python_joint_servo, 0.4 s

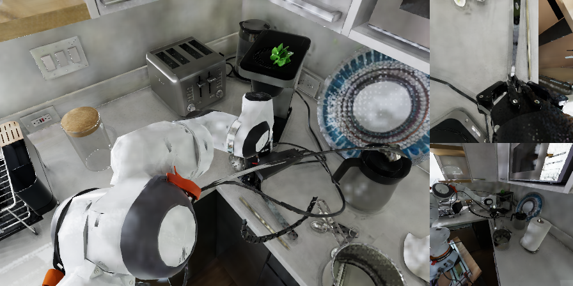R joints 48 34 -53 -105 21 118 -65, 602 -10 23, -14 -14 -98, -78 63 2, 10. Camera 92 -54 802, 62 23 -75, 35 -94 0
arm.servo_j([0.843, 0.593, -0.928, -1.830, 0.373, 2.058, -1.129])
arm.gripper.move(0.010)

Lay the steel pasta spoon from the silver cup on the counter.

arm.servo_j([0.814, 0.620, -0.907, -1.799, 0.380, 2.076, -1.137])
arm.gripper.move(0.030)
